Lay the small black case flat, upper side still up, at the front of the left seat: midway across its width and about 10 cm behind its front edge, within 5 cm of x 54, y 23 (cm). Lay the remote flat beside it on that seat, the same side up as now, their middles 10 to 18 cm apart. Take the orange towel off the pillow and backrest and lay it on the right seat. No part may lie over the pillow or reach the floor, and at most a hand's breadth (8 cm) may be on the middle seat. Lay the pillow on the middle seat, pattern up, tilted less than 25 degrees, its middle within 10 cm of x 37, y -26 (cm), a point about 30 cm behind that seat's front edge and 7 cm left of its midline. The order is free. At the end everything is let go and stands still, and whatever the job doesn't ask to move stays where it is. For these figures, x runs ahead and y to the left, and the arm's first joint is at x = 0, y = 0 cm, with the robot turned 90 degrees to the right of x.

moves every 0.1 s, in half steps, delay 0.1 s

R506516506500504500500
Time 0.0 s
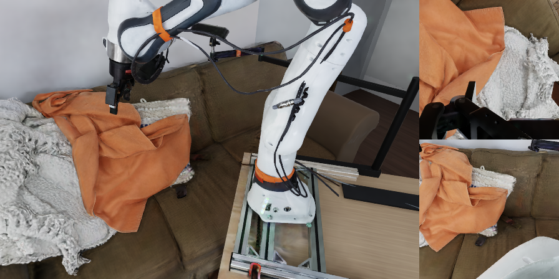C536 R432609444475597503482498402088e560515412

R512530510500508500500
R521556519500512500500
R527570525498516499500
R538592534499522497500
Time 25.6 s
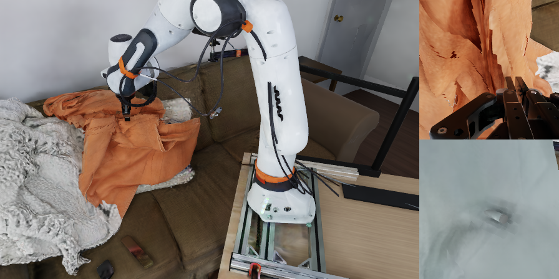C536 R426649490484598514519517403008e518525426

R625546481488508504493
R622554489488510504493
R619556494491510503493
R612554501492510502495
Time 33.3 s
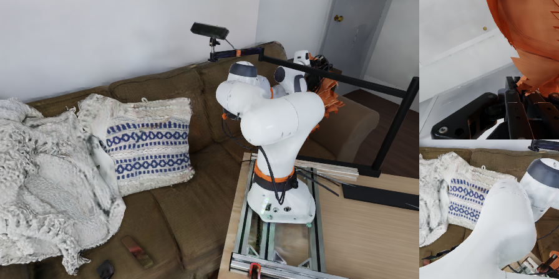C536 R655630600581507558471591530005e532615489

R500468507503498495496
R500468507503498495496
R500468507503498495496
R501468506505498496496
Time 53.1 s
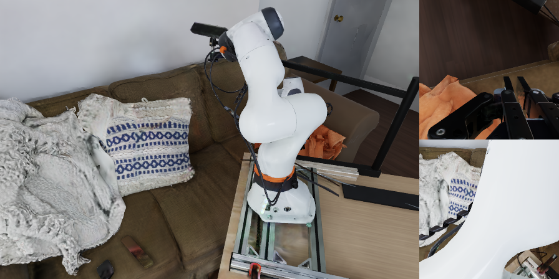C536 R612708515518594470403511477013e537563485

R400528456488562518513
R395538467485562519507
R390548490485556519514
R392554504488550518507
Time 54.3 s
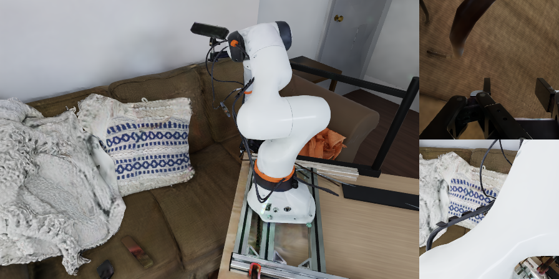C536 R542732526450587495421457543057e546570489

R390504548555494522514
R393502547555486522507
R398502543553478525512
R404502538550472526506
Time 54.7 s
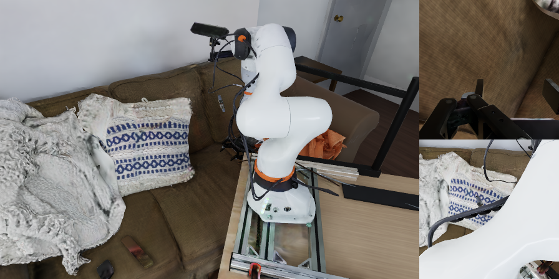C536 R519732536435573522428432512072e550573491

R414500530547466526510
R421498522546464525505
R427494512542458527508
R431492507539454528500
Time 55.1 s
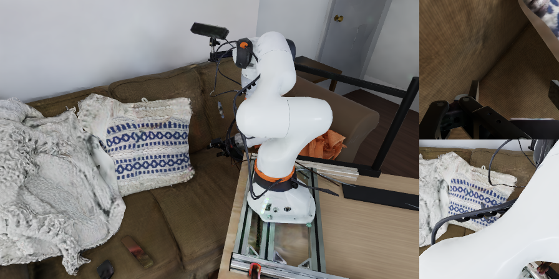C536 R501730541417550523445423468082e552584493

R438488503535450527507
R441486500531448525500
R445482493528442523500
R449482491526440519500
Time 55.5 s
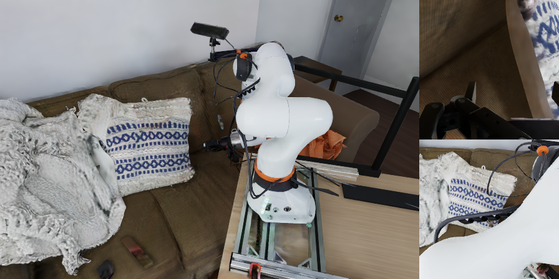C536 R489726542404529499478428434088e552597494

R453478488523438515500
R454476487522438514500
R464480489515448510500
R477486492510460507500
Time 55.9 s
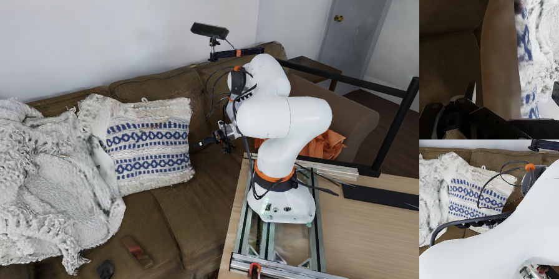C536 R479721540409522464517440422088e548608493

R493496493505480503500
R501500496500494500500
R505504496
R502502497
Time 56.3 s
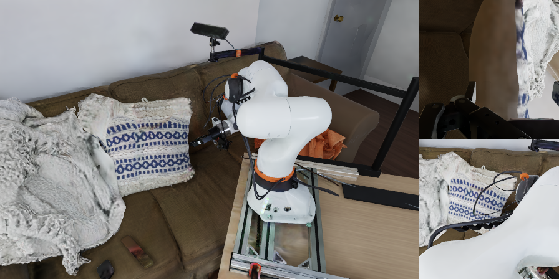C536 R478720539412521457525443422088e546614492

hold
R499502494
R501502496
hold
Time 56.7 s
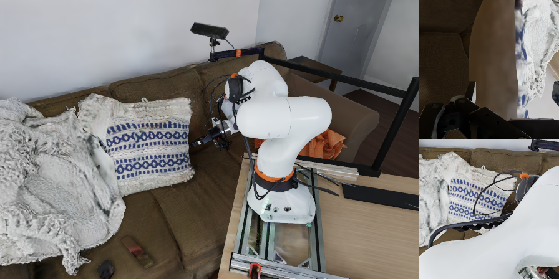C536 R478720539412521457524442422088e546614492

hold
hold
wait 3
R486504496
R473510494
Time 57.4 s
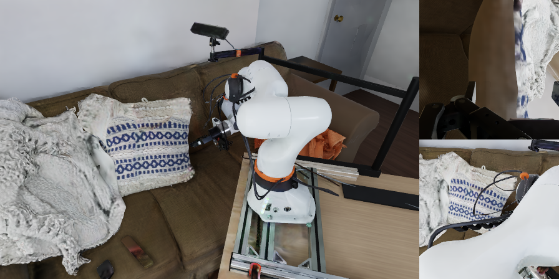C536 R477720539413521456525442422088e545614492

R458516487
R452518486
R457514486
R461510487
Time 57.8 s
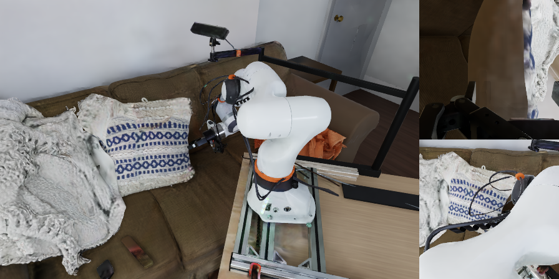C536 R468723535413522456525442422088e542615491

R473506490
R481506492
R484504495
R484504495
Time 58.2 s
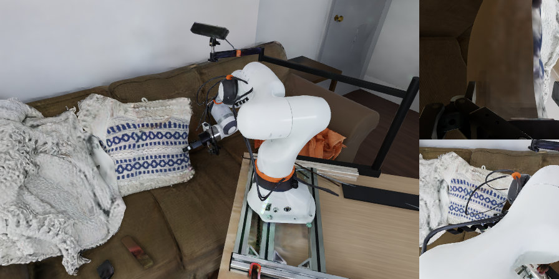C536 R464724533413522456525442422088e540615491

R491502496500500500460
R499500502500502500460
R502500504502502501460
R501498503502500501460
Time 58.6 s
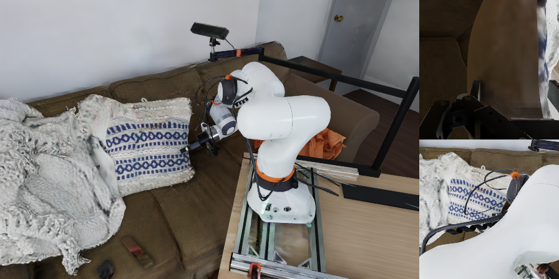C536 R463725532413522456525442422079e539615491

R501498503500500500460
R501500503500500500460
R517498504497500498490
R533496507494498494490
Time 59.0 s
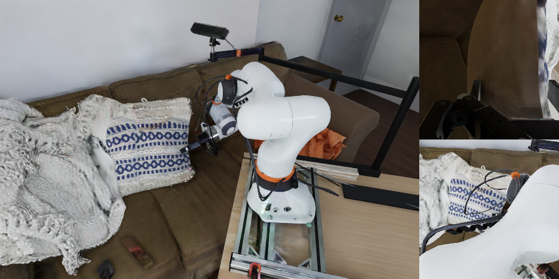C536 R463725532413522456524442422078e540615491

R560494510490496489490
R574492510487494487490
R575492501484494487490
R574494493483494489490
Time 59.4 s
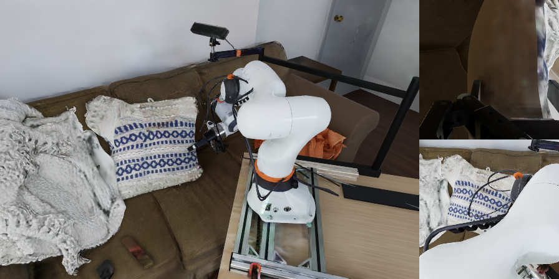C536 R477724534416525451522434428078e543614492

R571494482483494489490
R572492473483494489490
R571492465483494489490
R568492461482494491490
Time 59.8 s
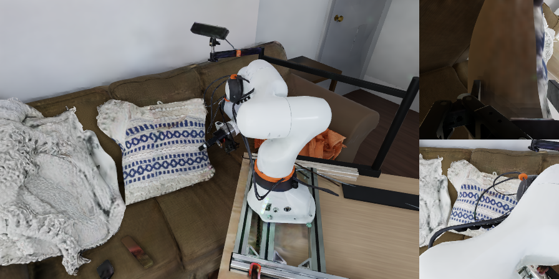C536 R491723530420526446518425437078e547612493

R564494456479494491490
R563496455478494493490
R563496455477498492490
R563496458478500490490
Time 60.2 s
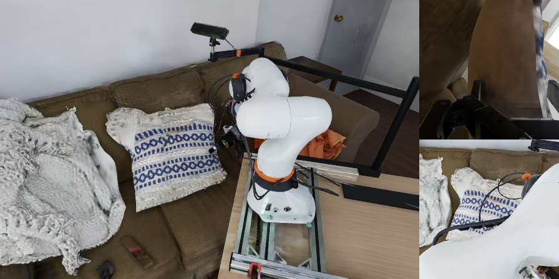C536 R504723522423524441513415449078e551610493

R564498461479502489490
R565498459479502489490e529490502
R559502460481502485490e525486502
R557506456480502482490
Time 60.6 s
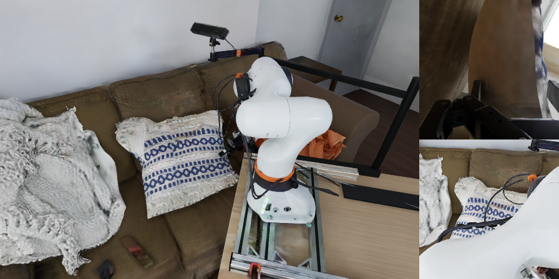C536 R515724515424522439506409459078e555609493

R552506450480502482490
R547508442477502485490
R540508442475504486490
R536508449475504486490
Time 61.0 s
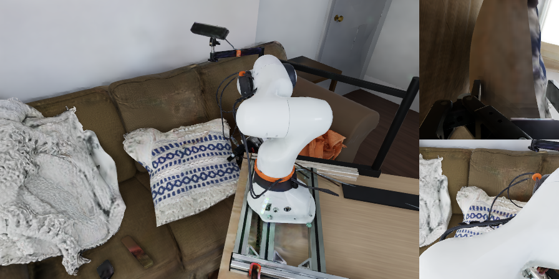C536 R527725503425520437495403475077e558608494

R530510458475504486490
R524510463475504486490e518512498
R520512470477504487490e519514496
R518512476480502490490
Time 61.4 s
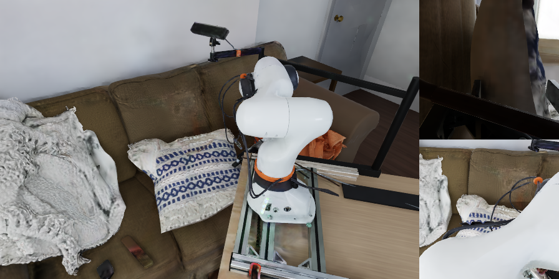C536 R533728495425517436486401491077e560609493

R508506488489502495490
R502502494
R501500496
R499500497
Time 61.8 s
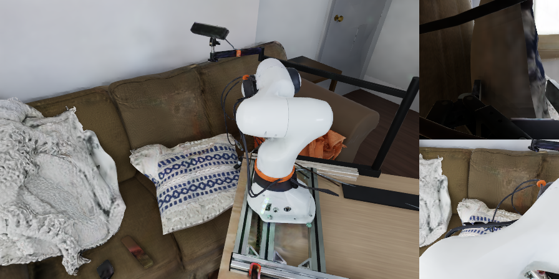C536 R534728494424515436485401494077e562611493

hold
hold
hold
hold
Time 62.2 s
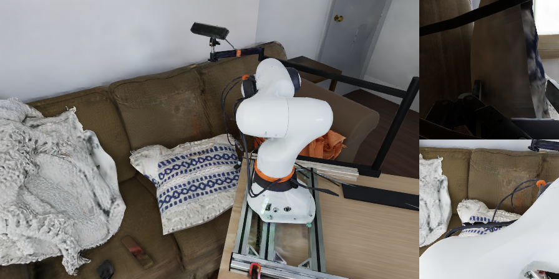C536 R534729494425515436484401495077e561611493

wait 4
R502510504504500498514
R507522507507498493512
R518532516510496488512
R525532524510496485507
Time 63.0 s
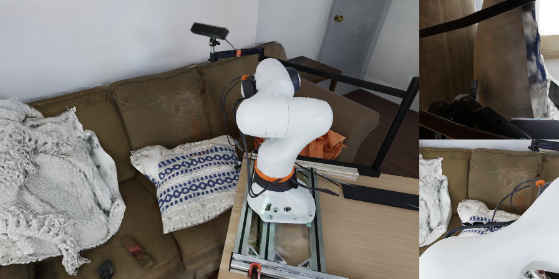C536 R535732495427522436479403492088e561611493

R542520535508494481500
R559520545509490472500
R571518549510486463500
R571516544511484462500e488472504
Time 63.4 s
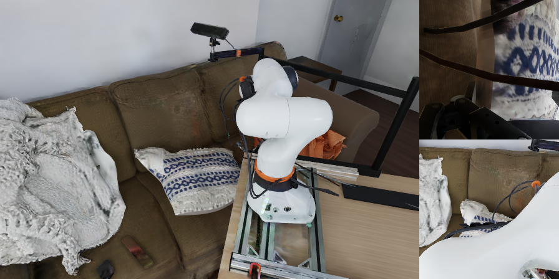C536 R546736503437538433461409485088e558609493

R577518531514488457500e480456506
R582518525518492454500
R583510511521500457500
R577502503523504460500
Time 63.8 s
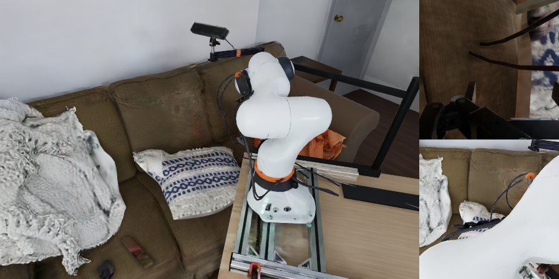C536 R562739510457563435435428473088e553600494

R562496497522508474500
R548494496518506483500
R522498500509502494500
R510502499
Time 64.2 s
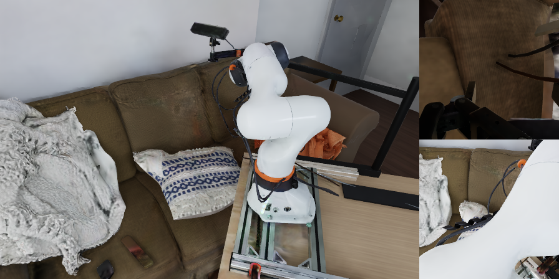C536 R571738509464576445425442469088e548591494

hold
R505502503
R505502503
R505502503
R504502501
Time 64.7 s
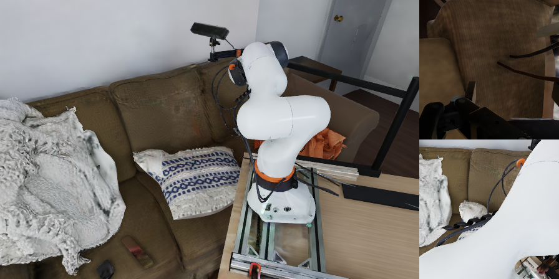C536 R571739509464575445425442469088e548591494

hold
hold
hold
hold
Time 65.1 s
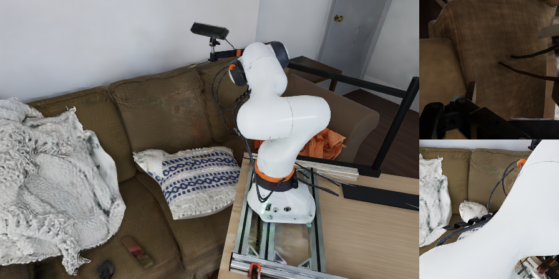C536 R572739509464575445425442469088e548591494

hold
hold
hold
hold
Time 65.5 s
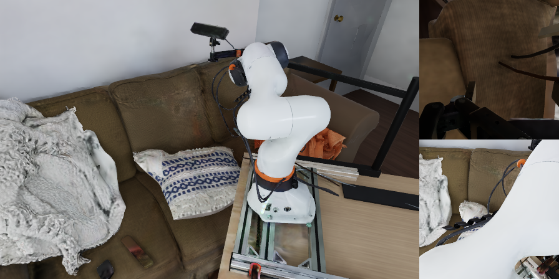C536 R572739509464576445425442469088e548591494

hold
hold
hold
hold
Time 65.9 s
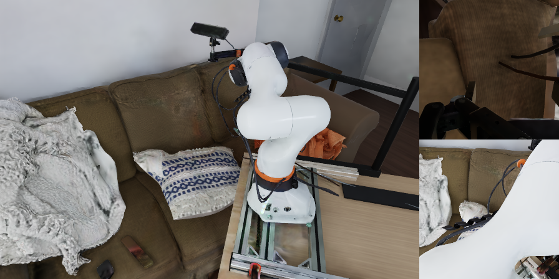C536 R572739509464576445425442469088e548591494

hold
hold
hold
hold
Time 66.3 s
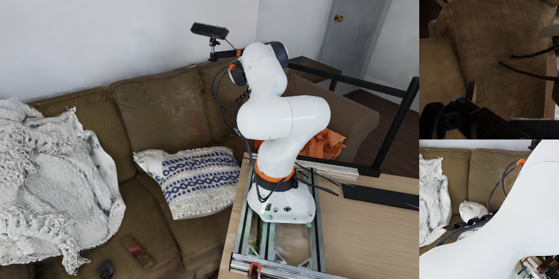C536 R572739509464576445425442469088e548591494

done
